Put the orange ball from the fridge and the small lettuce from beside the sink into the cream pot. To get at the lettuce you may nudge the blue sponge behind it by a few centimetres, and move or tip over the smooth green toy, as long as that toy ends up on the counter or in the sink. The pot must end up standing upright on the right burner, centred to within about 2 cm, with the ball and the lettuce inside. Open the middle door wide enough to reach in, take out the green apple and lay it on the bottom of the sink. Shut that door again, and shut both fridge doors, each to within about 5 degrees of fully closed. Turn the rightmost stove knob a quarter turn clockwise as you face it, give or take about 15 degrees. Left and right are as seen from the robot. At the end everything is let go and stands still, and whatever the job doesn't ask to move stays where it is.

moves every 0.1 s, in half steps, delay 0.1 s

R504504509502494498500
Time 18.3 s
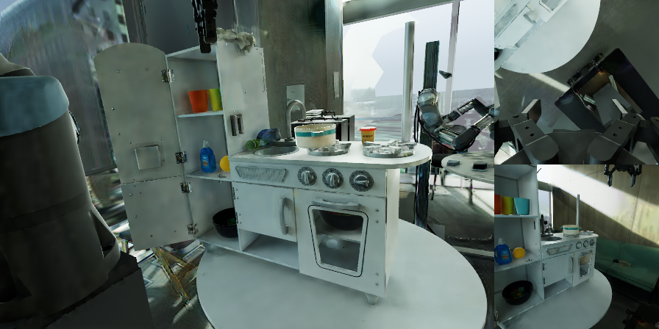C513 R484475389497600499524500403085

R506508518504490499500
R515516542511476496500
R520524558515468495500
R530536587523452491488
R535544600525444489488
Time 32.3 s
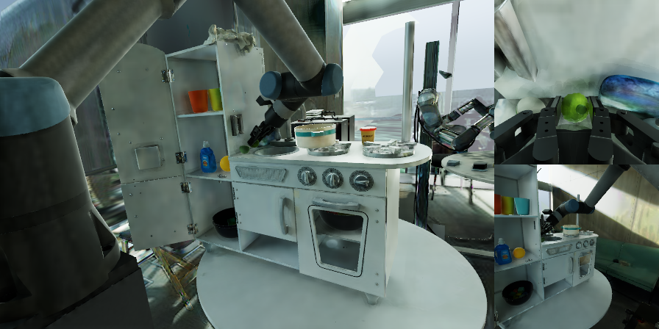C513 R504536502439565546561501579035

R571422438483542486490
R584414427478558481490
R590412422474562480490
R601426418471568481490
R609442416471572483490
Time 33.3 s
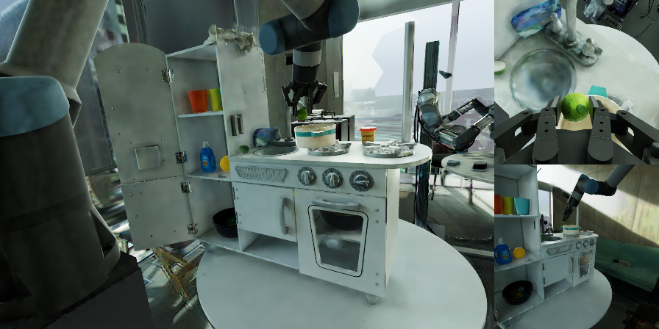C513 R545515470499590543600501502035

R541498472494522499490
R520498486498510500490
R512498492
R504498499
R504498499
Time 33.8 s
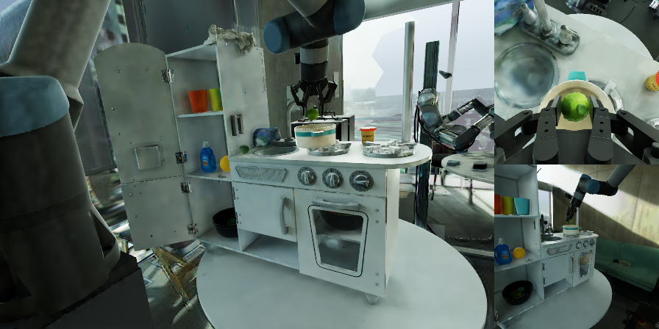C513 R550515467503591540600500492035

R502498498
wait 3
R502516502
R501532504
R502560511
R499574514
R497572514
R494560509
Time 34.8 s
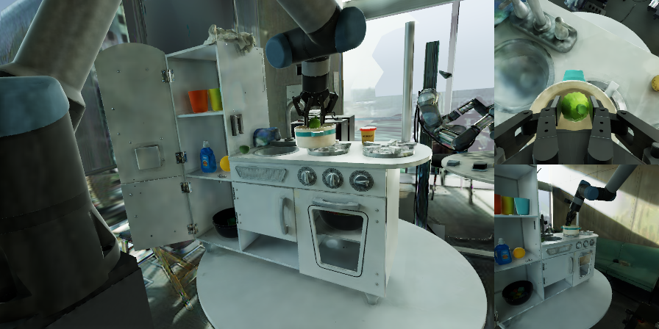C513 R551526469504591541600500492035

R495534505500500502514
R495520503500500502508
R495506503500500500508
R496506501
R496506501
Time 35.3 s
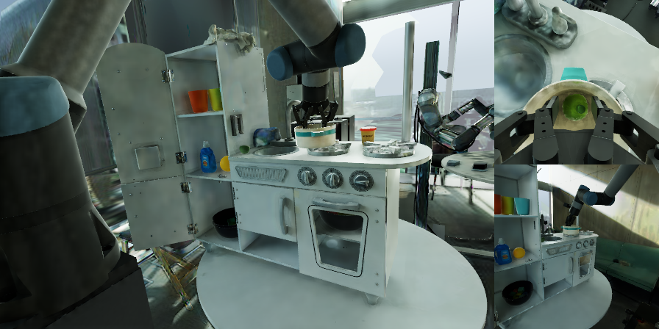C513 R551530470504591541600499492043

R496506501
R496504501
hold
hold
hold
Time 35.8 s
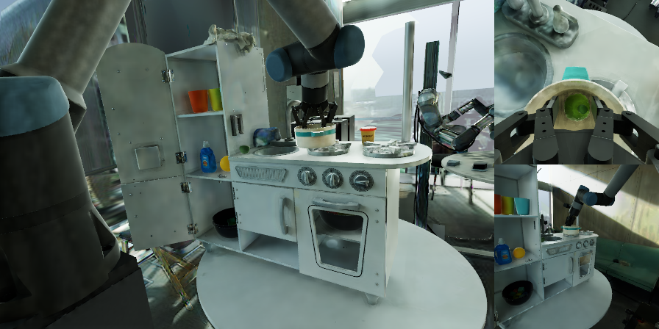C513 R550531470504591541600500492043

hold
R498484498
R495470495
R489436487
R484414482
R458416476505502497508
R436436475509502496508
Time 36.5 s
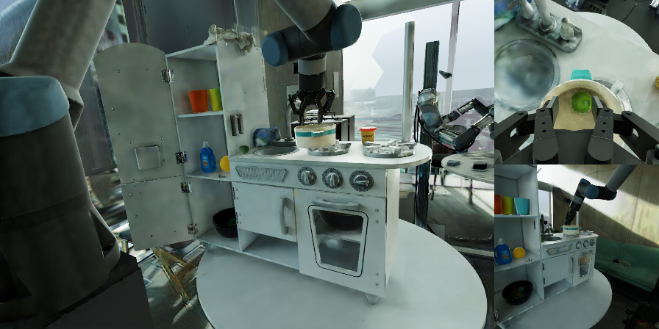C513 R546518467504591541600500492043

R396468470516504493507
R376484470518506492500
R356498467521508490507
R355498469521506488508
R355506479520504486507
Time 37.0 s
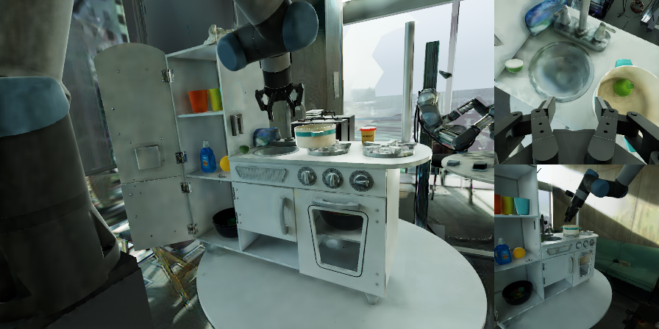C513 R518516460511584553599495487057

R354512492520502484500
R359522515517498481506
R359532532515494479506
R372544557510488476506
R380554569506486473500
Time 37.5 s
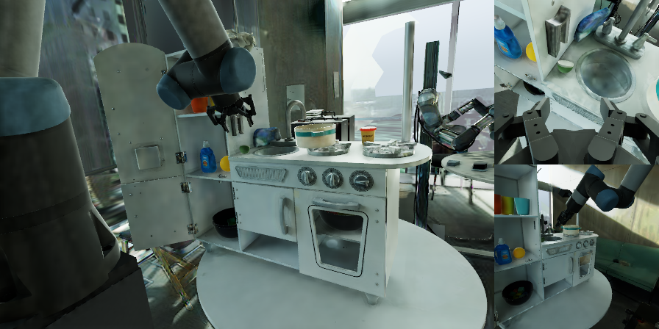C513 R483523466523573564597479489064

R391560582502482472505
R394560587503482470505
R407564594503482470505
R414566599505484470500
R456570603503486476500
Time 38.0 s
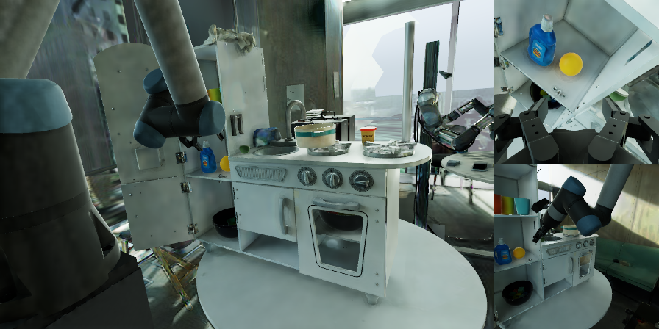C513 R461538487530566569591458501070

R488570606502486480500
R531564599501490486500
R545558592500492490500
R545542566501496494500
R533530544
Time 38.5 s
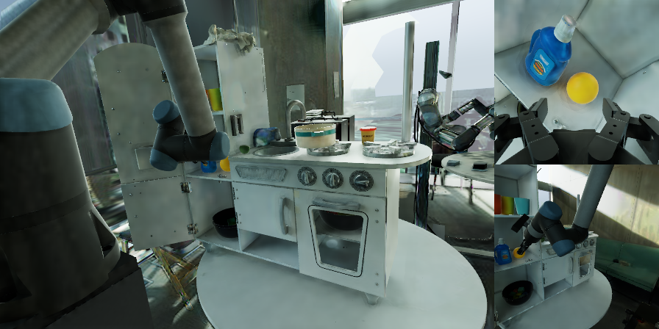C513 R467551506531562572586449507070

R516514518
R510504509
R504500501
R504500501
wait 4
R508508510
R514516520498502500500
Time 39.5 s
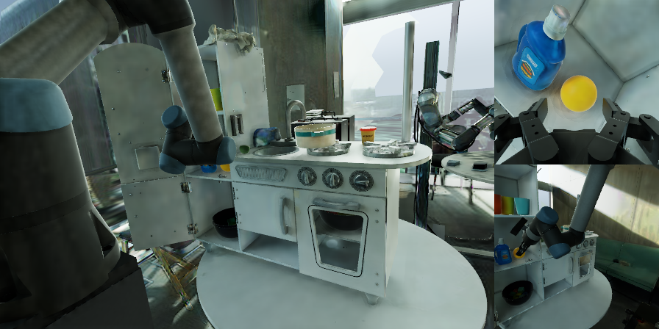C513 R468552508531562572586449507070

R522524532
R523528536498504502500
R520528537
R515528534
R510522527
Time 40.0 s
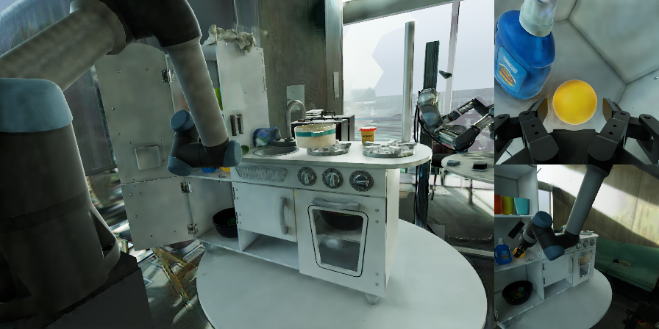C513 R473558516532563571586450506070

R507516522
R504508511498500500460
R501504504498500500460
R500502500500500500460
R500500500500500500460
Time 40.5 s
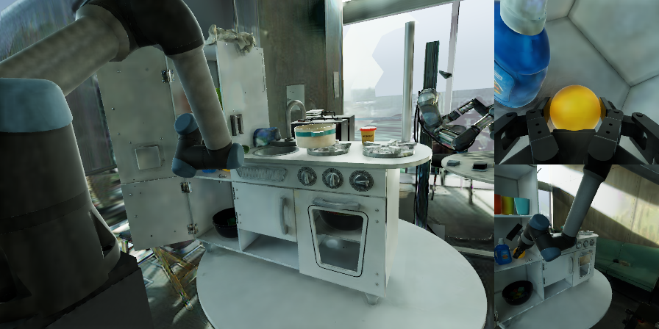C513 R474560519532563571586450506059

R500500500500500500460
R500502500500502500460
R498500500
hold
hold
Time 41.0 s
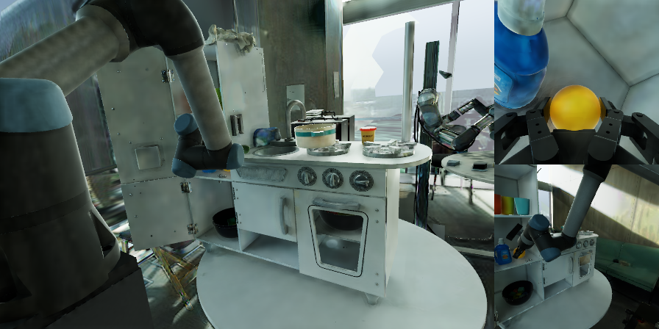C513 R474560519533563571586450505059

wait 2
R494492488
R489482475
R471462446
R457446429
R435432405501502504490
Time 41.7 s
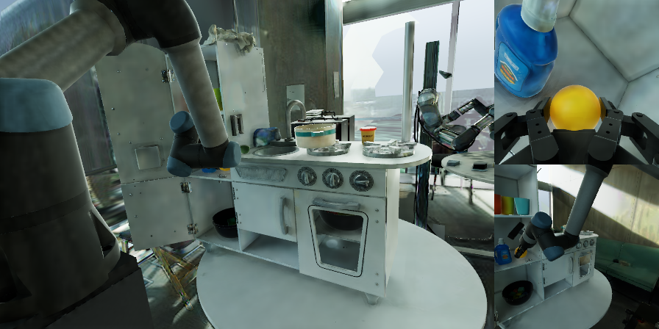C513 R470555510532564570586450506059

R427428397501504506490
R439422390502508511490
R461418393502512511490
R509414397500518518490
R545412402499522524490
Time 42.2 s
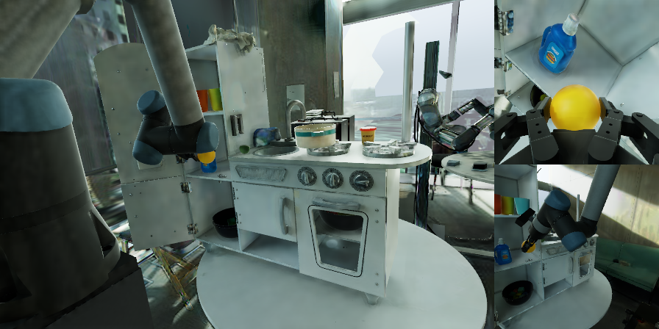C513 R458540486532567567590457500059

R580410408497526530490
R590412410497526530490
R605414419495526530490
R611418425493526529490
R624426442488524528490
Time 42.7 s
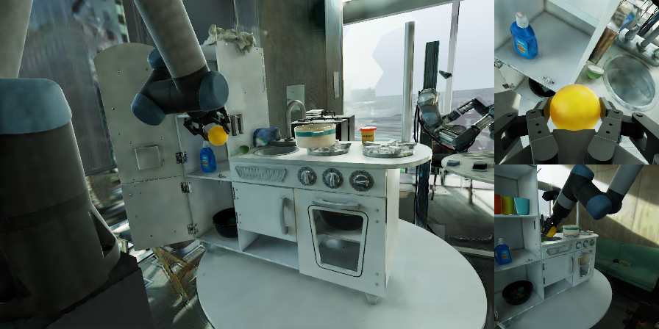C513 R479521466527577558596480482059

R633436454486520526490
R645448477483514523490
R650454491481512520490
R652462506477508519490
R652466510476506517490
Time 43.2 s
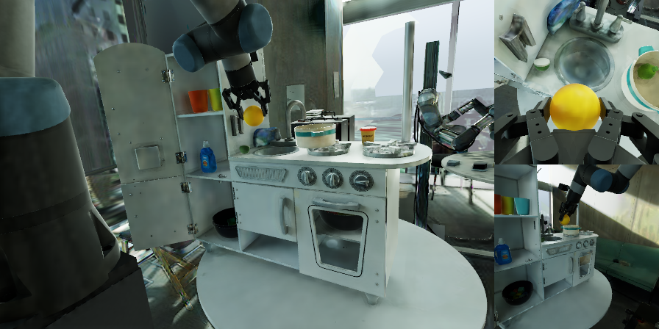C513 R511510460517589542596495472059

R652480508474504517490
R653488504472502516490
R636512496470498514490
R615526489469494511490
R579530487476494507490
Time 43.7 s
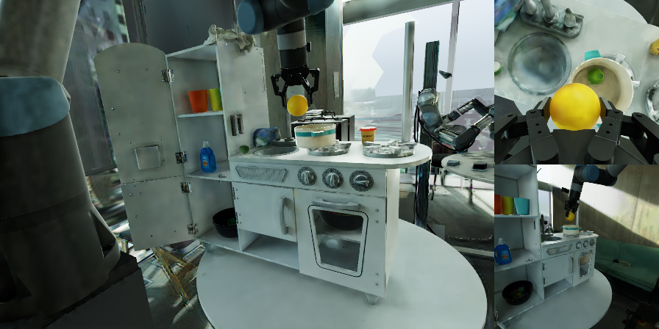C513 R542510461506598520596500473059

R556520490485496505490
R526510496494498501490
R515504497
R504500499
R504500499
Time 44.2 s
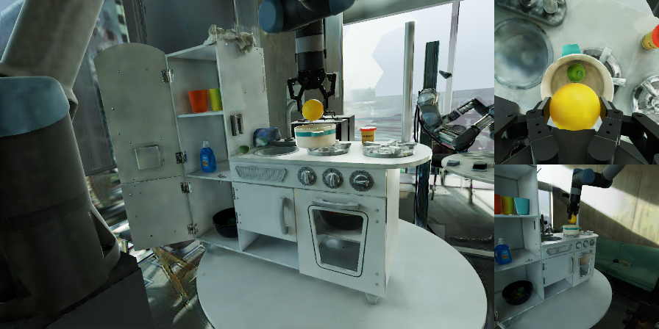C513 R548513459503599513597500475059

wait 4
R502510500
R502522500
R502540500
R502550500
R500556500
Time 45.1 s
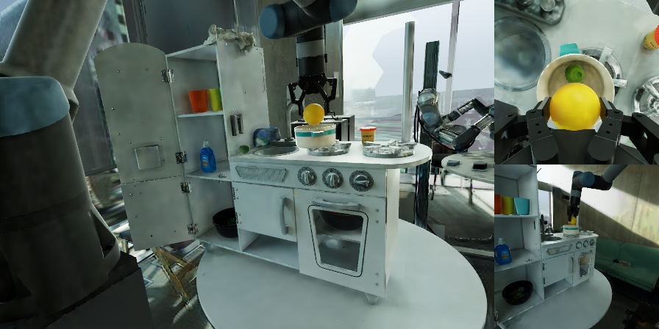C513 R549518460504599514597500475059

R500556498
R500548498
R500540498
R498522500500500500514
R498510498500500502509
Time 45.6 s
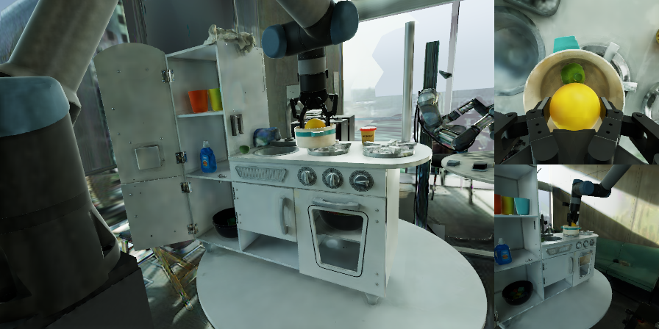C513 R549528460504599514597500475059

R498502500500500502509
hold
hold
hold
hold
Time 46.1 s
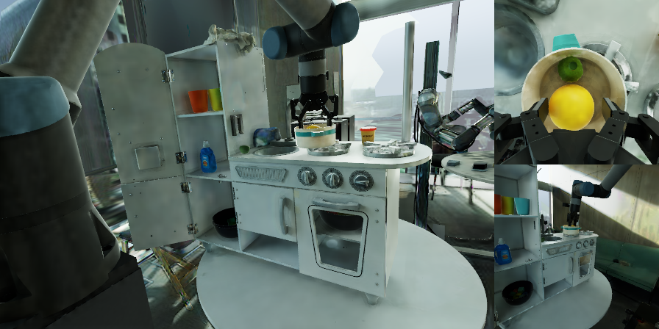C513 R549528460503599513597500475068

R500484500
R500466500
R489442504502502498493
R480430508502504498493
R451442518507508497470
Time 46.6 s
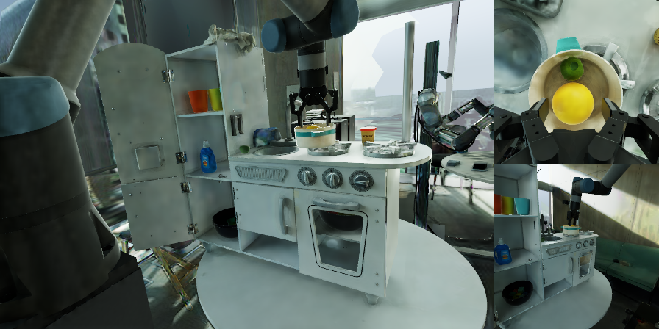C513 R547520460503599514596500473060

R426464526511512496476
R426482526511512496466
R444488520509510496482
R473492510504504499489
R487494505
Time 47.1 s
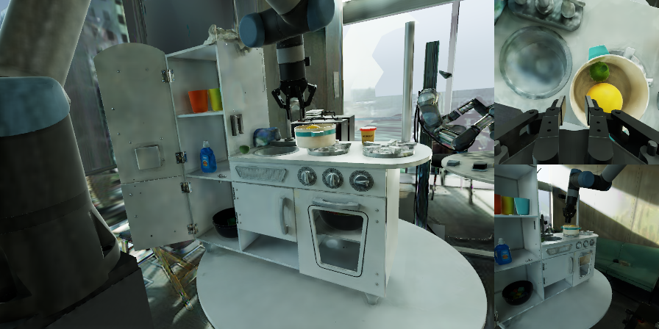C513 R535517464507598520594500467025

R498492502
R500494500
R500494500
hold
hold
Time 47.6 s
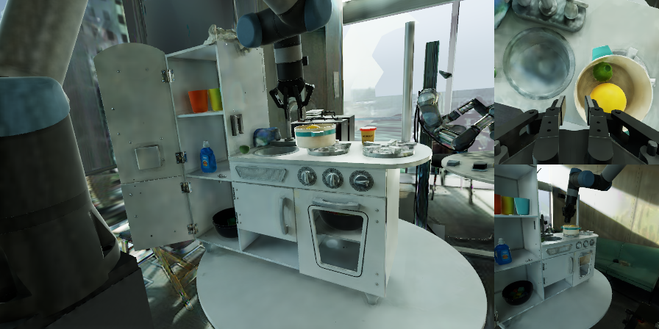C513 R535516464506598520594501467026

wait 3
R501504504500506500500
R502508509500512500500
R504524517500522500500
R505536522498528500500
R505548522498522500500
R506550518500514500500
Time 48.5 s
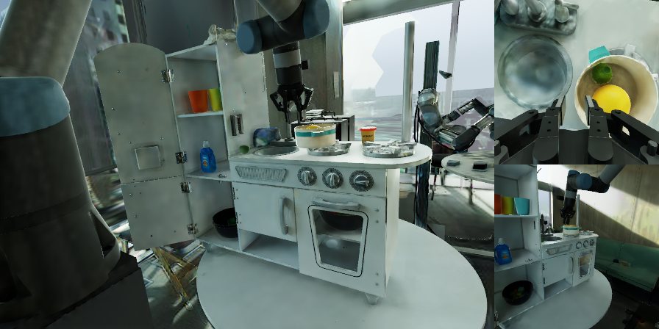C513 R535521468510598518588500452026

R506544512
R504540509
R501526504498500500475
R500516502498500500475
R498508500498500500476
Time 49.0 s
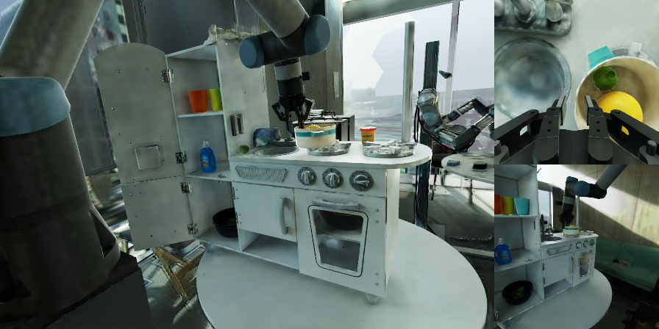C513 R536527469510598518587500451009

R498506502500500500491
R498508502500500500495
R498508500500500502495
R498508500500500502495
R498506500
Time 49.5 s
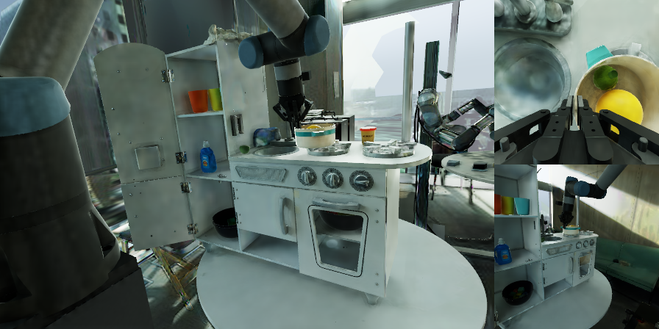C513 R536527469510598519587500451005

R498508500
R498508500
R498508500
R500494498
R501478496
R517466489
R533460483
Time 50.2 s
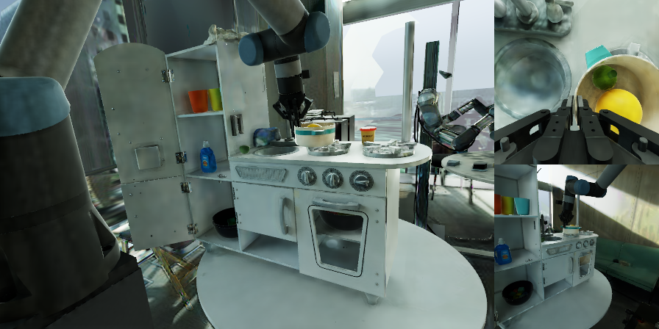C513 R537524469510598518587500451005

R562472469
R581484459
R597494452
R597496452
R595500452
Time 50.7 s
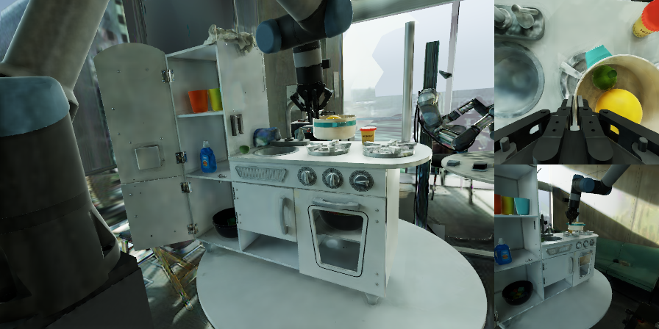C513 R554520460510598518587500451005

R595502450
R595502450
R595502450
R584510455
R574518462
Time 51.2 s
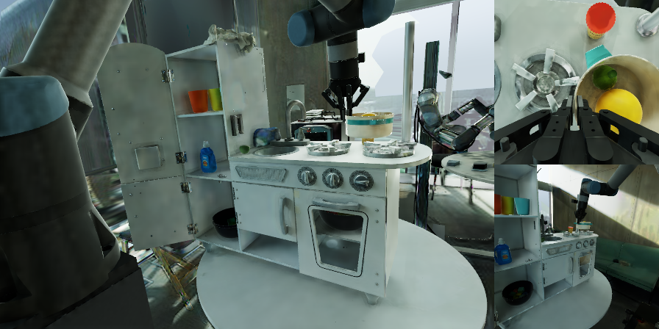C513 R574520449510598518587500451005

R546530478
R527536488
R509534496
R505526495
R503516497500500500519
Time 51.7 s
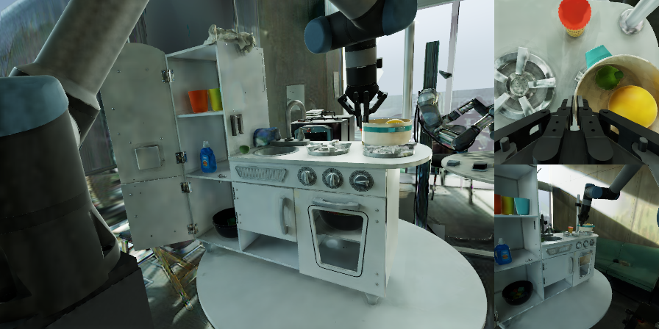C513 R580526446510598518587500451005

R503510497500500500519
R503508497500500500519
R503508497500500500507
R502506498
R502504498
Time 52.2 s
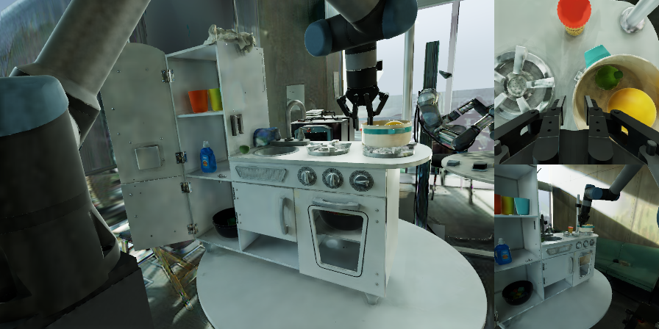C513 R580527446510598519587500451024

hold
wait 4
R497486497
R495470495
R489448483500498498500
R487436477503496495500
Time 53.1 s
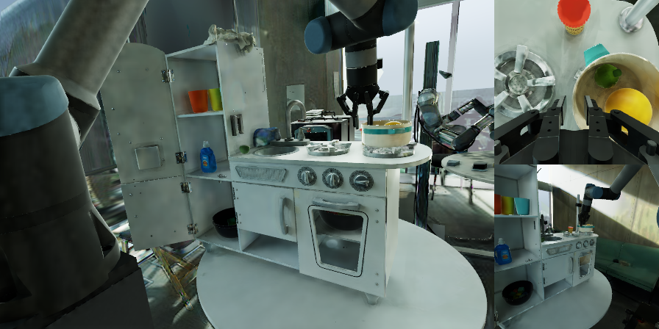C513 R580524445510598518587500451024

R475450455510486484500
R468472443516476473500
R453496418526462459500
R448504404531456452500
R439514388536450442500
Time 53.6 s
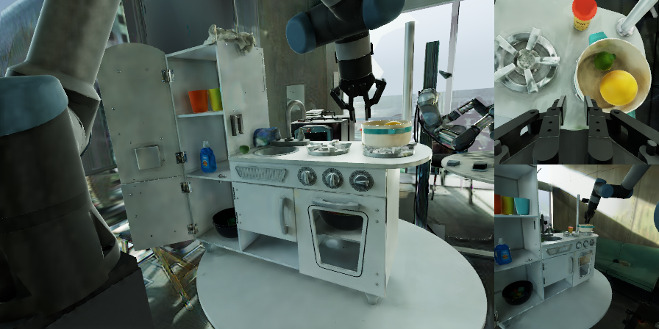C513 R571520430526589536594485470024

R439516388537448439500
R449530406530452433500
R465540430524458432500
R483558459514468431500
R490564473509472432500
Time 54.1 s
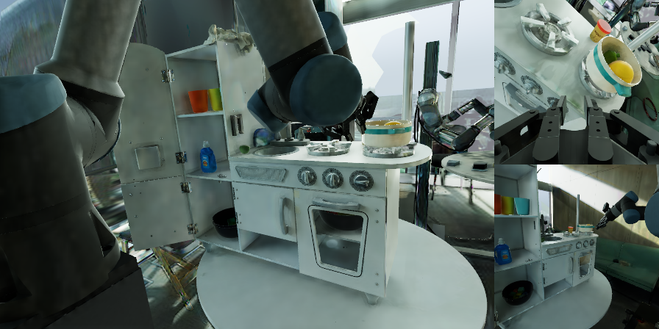C513 R561528411546558567581442495024

R498574489506476430500
R500580492507476426500
R501588494508476422500
R501592494508476418500
R504586501508482430500
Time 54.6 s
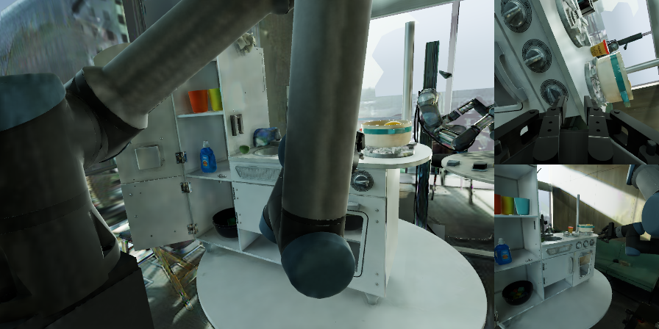C513 R561546409557522579533406502024

R506578508509490443500
R506554510508496463500
R506540508506498475500
R503516505502500490500
R501506504
